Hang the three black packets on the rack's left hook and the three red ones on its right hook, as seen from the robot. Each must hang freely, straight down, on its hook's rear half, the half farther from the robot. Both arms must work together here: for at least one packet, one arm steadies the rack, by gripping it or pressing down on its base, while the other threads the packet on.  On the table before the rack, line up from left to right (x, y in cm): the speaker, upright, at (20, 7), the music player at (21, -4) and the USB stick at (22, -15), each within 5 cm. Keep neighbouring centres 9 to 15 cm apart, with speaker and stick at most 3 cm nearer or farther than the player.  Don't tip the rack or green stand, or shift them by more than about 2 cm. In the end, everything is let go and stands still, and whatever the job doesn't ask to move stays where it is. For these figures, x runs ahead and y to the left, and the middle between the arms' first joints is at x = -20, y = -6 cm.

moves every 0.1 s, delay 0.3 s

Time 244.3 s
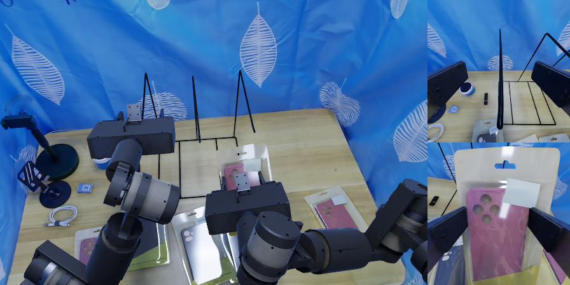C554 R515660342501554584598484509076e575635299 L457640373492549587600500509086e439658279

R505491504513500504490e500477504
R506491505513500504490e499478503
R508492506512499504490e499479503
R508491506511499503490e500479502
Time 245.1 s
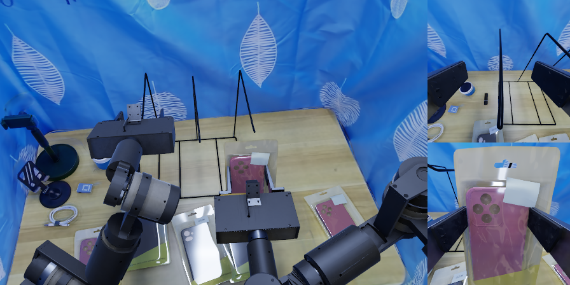C554 R518653345495518598600496505076e575617302 L457640373492549587600500509086e439658279

R506494505505499501490e500490500
R505495504504499501490e500492500
R503497502e500495500
Re500498500
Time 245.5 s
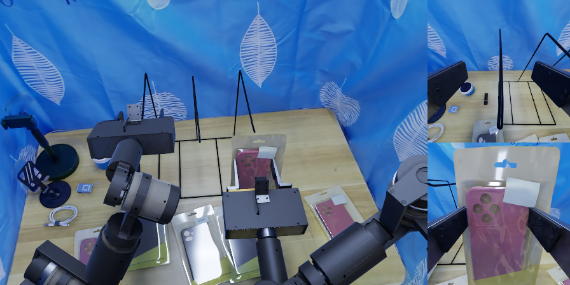C554 R521650347493507600600499507076e575611302 L457640373492549587600500509086e439658279

hold
hold
hold
hold
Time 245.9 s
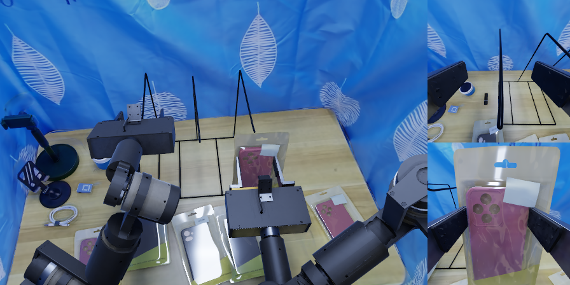C554 R522649348492504600600500508076e575609302 L457640373492549587600500509086e439658279

R499501503 L500500500500500500493
R498502505 L501500500500500500493
R498501505 L501501500500500500486
R498501504e508515502 L500501500500500500486
R498501503e509519502 L500500500500500500486
R500502503 L500501500500500500486
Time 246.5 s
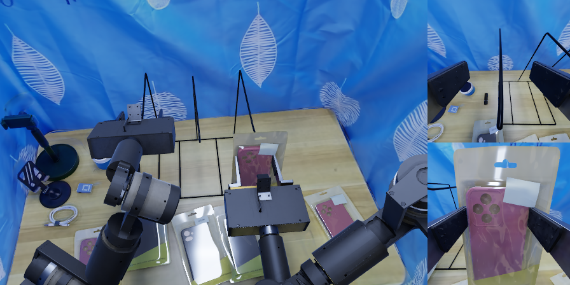C554 R522649349492505600600500508076e576610302 L457640373492549587600500509077e439658279

R499501503 L500501500500500500486
R499501503 L500501501500500500486
R499501503e506513501 L501500500500500500486e505500497
R499501502e507516501 L500500500500500500486e505500496
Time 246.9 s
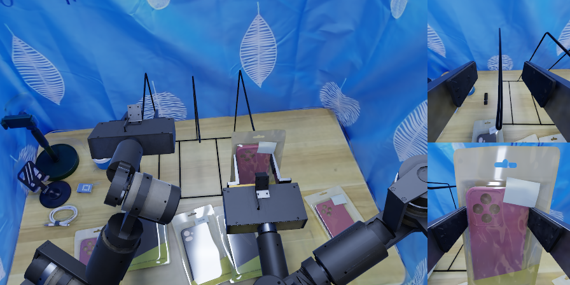C554 R521650350492504600600500508076e578614303 L457640373492549587600500509056e439658279

R500502502 L500501500500500500486
R499501502 L500501500500500500486
R499500502 L500500500500500500486
R499500502e504511500 L500500500500500500486
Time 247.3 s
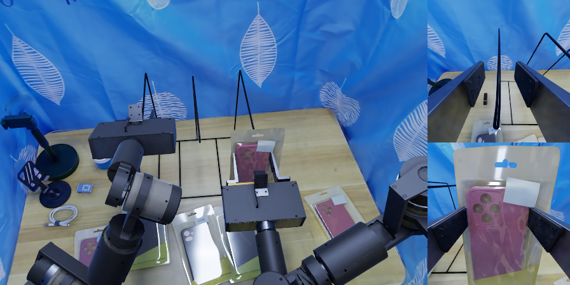C554 R521650351492504600600499508076e580618303 L457640373492549587600500509036e440658278

R499501502e505513500 L500501500500500500487
R500502502 L500501500500500500489
R499500502 L500500500500500500492
R499500502 L500500501500500500495
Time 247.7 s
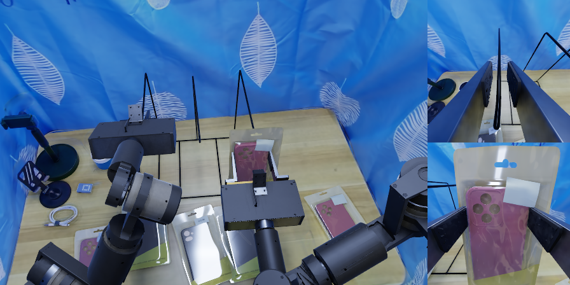C554 R520650352492504600600499508076e581620303 L457640373492549587600500509015e440658278

R499501502e503510499
Re504510499
hold
hold
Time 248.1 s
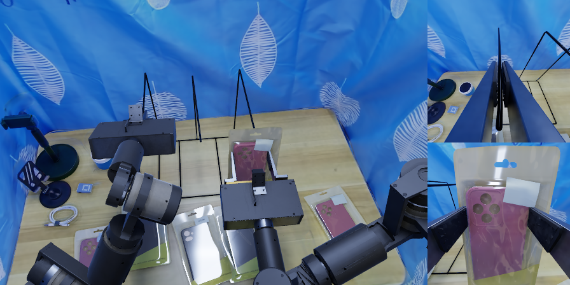C554 R519651353492504600600499508076e581621303 L457641374492549587600500509004e440658278

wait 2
R501500503
R502500505
R502501505
R501501505
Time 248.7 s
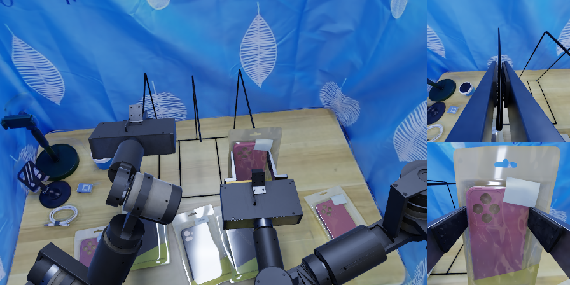C554 R520651353492505600600499508076e582623303 L457641374492549587600500509004e440658278

R501501504e508508500
R501502503e508510499
R501503502
R500502502
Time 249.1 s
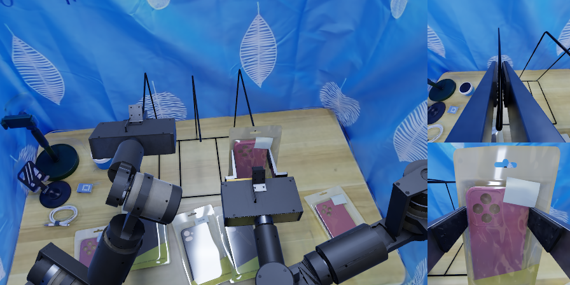C554 R520651355492504600600499508076e584624303 L457641374492549587600500509004e440658278

R500502503
R500502502
R500501502
R500501502e506507499
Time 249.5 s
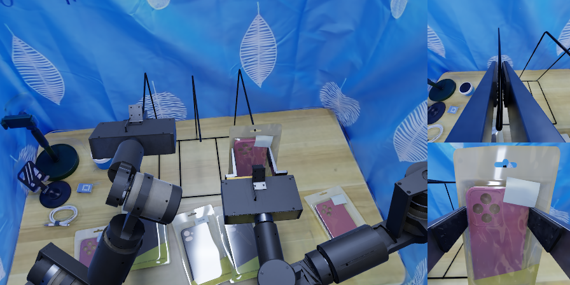C554 R520652356492505600600500508076e585626303 L457641374492549587600500509004e440658278

R500501502e506508499
R500501502
R500501502
R500501502
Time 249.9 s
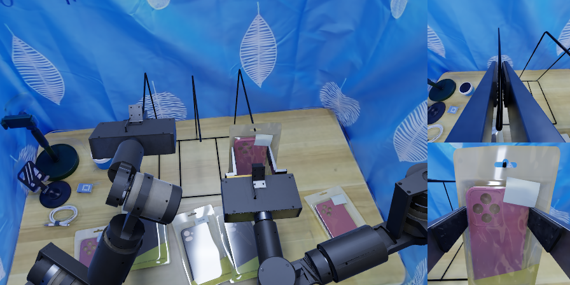C554 R520652357492504600600499508076e586627303 L457641374492549587600500509004e440658278

R500501502
R500501502
R500501502e506506499
R500501502e506507499
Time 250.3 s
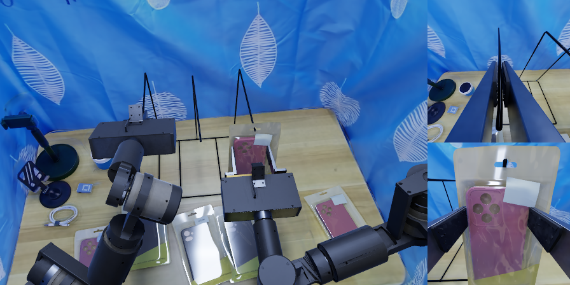C554 R520653358492505600600500508076e586629303 L457641374492549587600500509004e440658278

R501501502
hold
hold
hold
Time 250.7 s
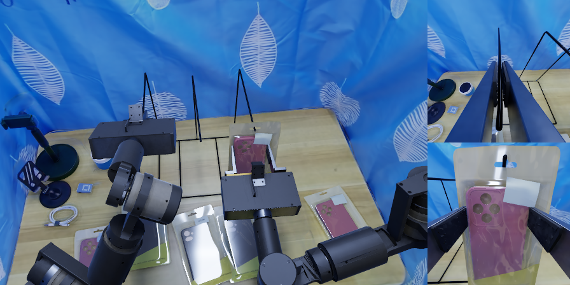C554 R520653359492505600600500508076e587630303 L457641374492549587600500509004e440658278

R500503504500499500490
R500506509501499500490
R501504512
R500502513502500500490
R500501514
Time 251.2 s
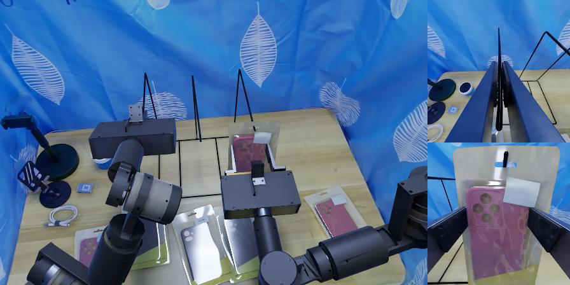C554 R520654360491504600600500509076e588630303 L457641374492549587600500509004e440658278

R500500513
R500500513501500500490
R500501514
R500501514502500500490
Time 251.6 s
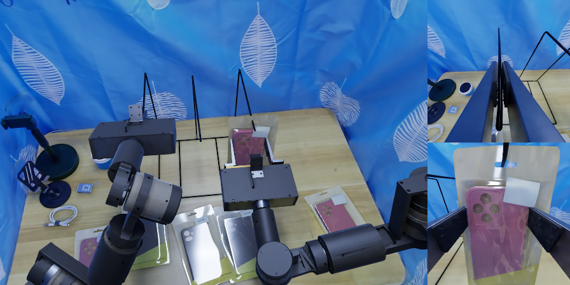C554 R520655366491502600600500509076e589631302 L457641374492549587600500509004e440658278

R500500513e502506498
R499501513e502506498
R499501514501500501490
R499500514502500500490
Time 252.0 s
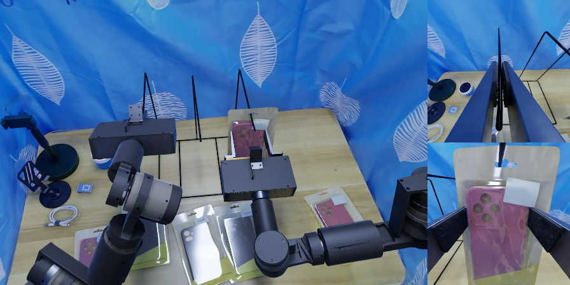C554 R520655372491500600600499509076e589631302 L457641374492549587600500509004e440658278

R499500513
R499500513501500500490
R499500513502500501490
R498501513
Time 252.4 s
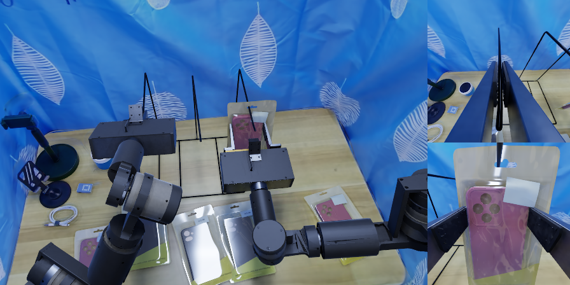C554 R520655378491498600600499509076e589633302 L457641374492549587600500509004e440658278

R498501513
R499500513501500500490
R499500514502500500490
R499500514
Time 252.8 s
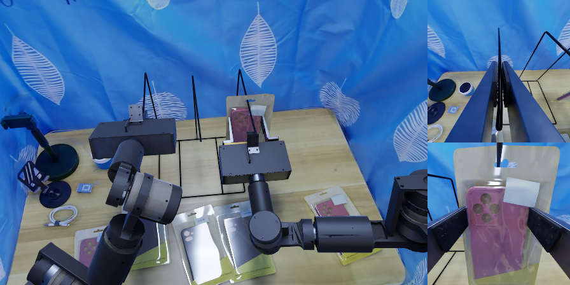C554 R519655383491496600600499509076e588633302 L457641374492549587600500509004e440658278

R498500513502500500490
R498500513e496508497
R499501513e496508497
R499501514501500501490
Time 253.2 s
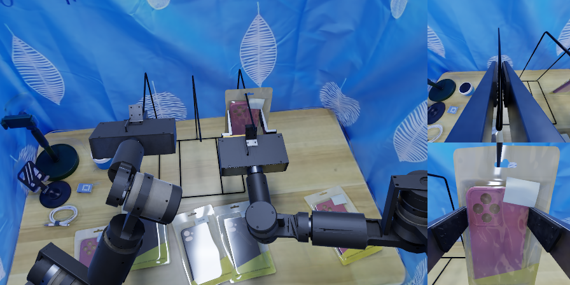C554 R518655389491494599600499509076e586634301 L457641374492549587600500509004e440658278

R499500513
R498500512502500500490
R498500513
R498500513
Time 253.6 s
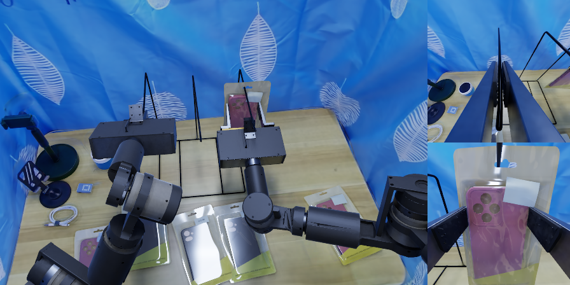C554 R518655395491492599600499509076e584636300 L457641374492549587600500509004e440658278

R499500513501500500490
R498500513502500500490e491507496
R498500511e491508495
R499501510501500501490
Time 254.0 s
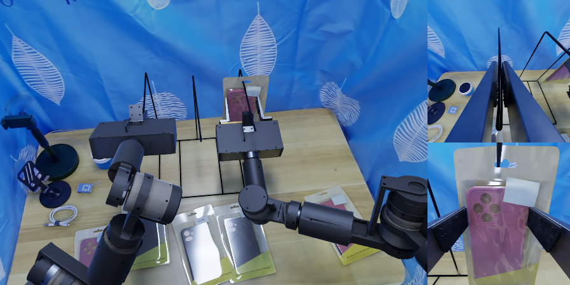C554 R517655401491490599600499509076e581636300 L457641374492549587600500509004e440658278

R499500510
R498501508
R499500506
R500500502501500500514
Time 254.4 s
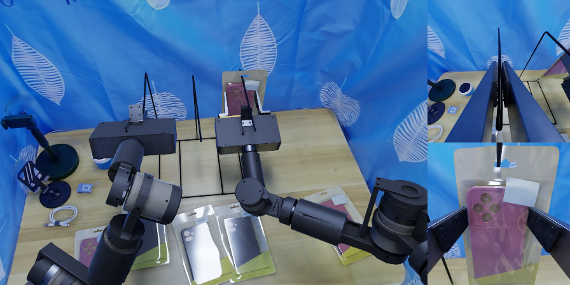C554 R517655406491488599600499509076e577638298 L457641374492549587600500509004e440658278

R500500500501500500510
hold
hold
hold
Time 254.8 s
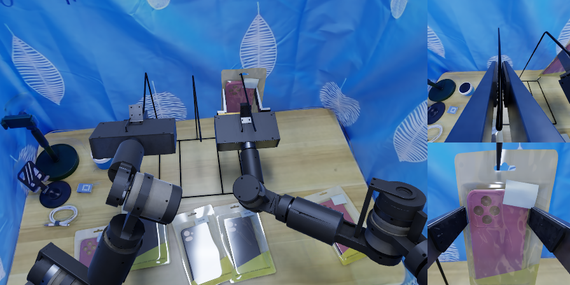C554 R516655408491487599600500509083e575638297 L457641374492549587600500509004e440658278

hold
R500500497
R500500495
R501500495
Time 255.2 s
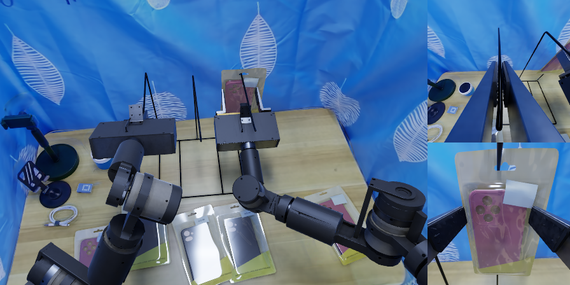C554 R516655408491487599600500509085e575638297 L457641374492549587600500509004e440658278

R501500495e508508499
R501500495e507509498
R502501496
R501501497
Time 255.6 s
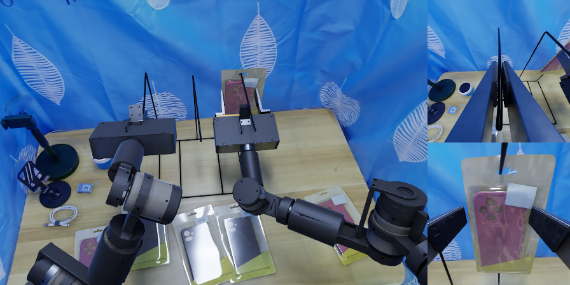C554 R516655405491487599600500509085e576639298 L457641374492549587600500509004e440658278

R501497493
R501493489
R502494492
R501498497
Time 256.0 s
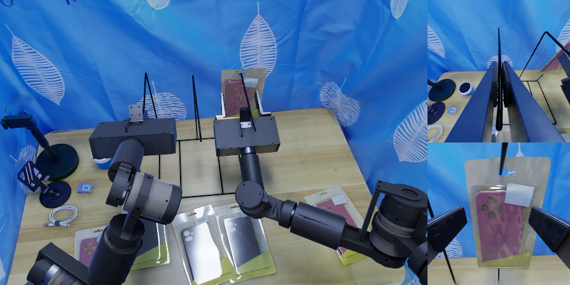C554 R516655403491487599600500509085e578641297 L457641374492549587600500509004e440658278

hold
hold
hold
Re500500500
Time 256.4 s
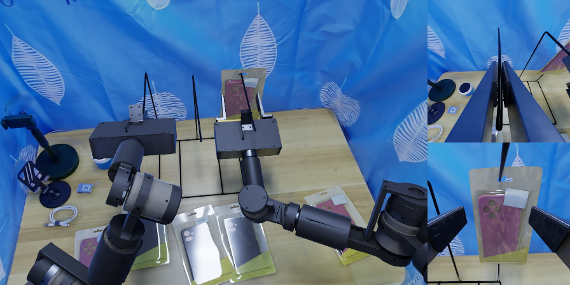C554 R516653401491487599600500509085e581641298 L457641374492549587600500509004e440658278

R502501499499501500500e500501499
R504502498498503500500e499503499
R505504497497504500500e498505498
R506505495495505500500e498506497
R509507494494507499500e498507496
R512509493493508499500e497508496
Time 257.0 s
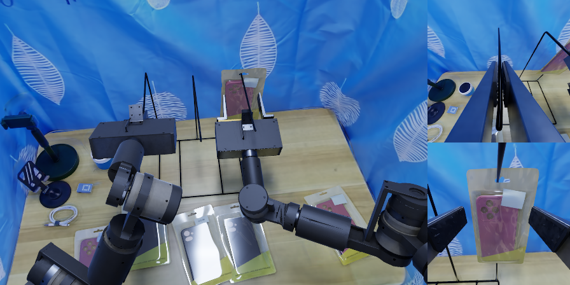C554 R517653400494488599600499506085e581641298 L457641374492549587600500509004e440658278

R513510492491508500500e497509495
R514511491489509499500e497510494
R517513490488509499500e496511494
R519515488486508499500e498511494
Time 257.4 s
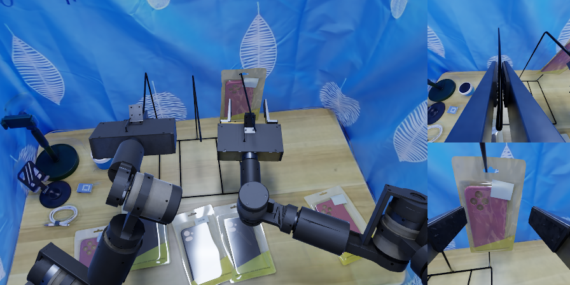C554 R522656398504498600600497496085e580644296 L457641374492549587600500509004e440658278

R520517486484508498500e497511493
R521519485483508498500e495511493
R522520483482507498500e496511492
R523522481480505499500e497512492
